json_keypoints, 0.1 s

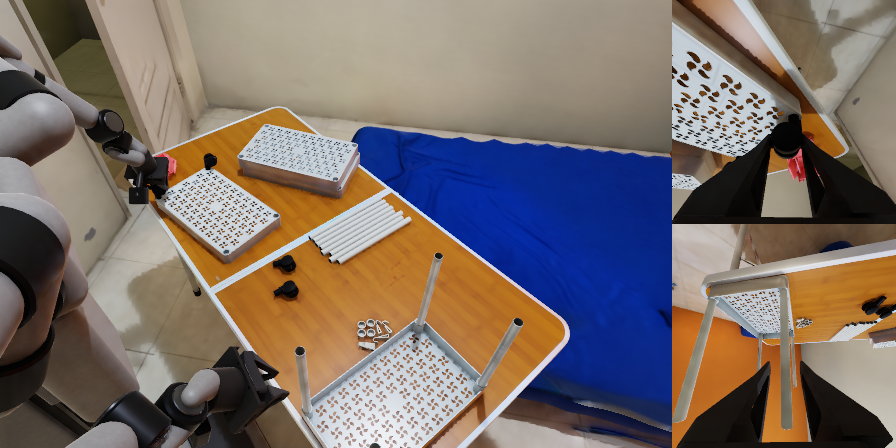R 218 -228 198, 69 -5 -72, 8 100 1, 36. L 246 499 70, 16 20 -97, -82 58 -2, 36. Camera 134 -507 860, 40 56 -73, 82 -58 0
{"right": {"points": [134.3, -221.2, 283.7, 215.3, -255.6, 197.4, 220.0, -200.0, 197.7]}, "left": {"points": [226.2, 474.8, 185.8, 222.8, 515.3, 69.5, 268.4, 483.1, 70.4]}}

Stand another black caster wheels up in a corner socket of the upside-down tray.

{"right": {"points": [134.4, -221.4, 283.6, 215.3, -256.1, 197.4, 220.1, -200.0, 197.7]}, "left": {"points": [210.8, 456.3, 179.4, 232.4, 500.7, 69.6, 248.7, 489.1, 69.9]}}
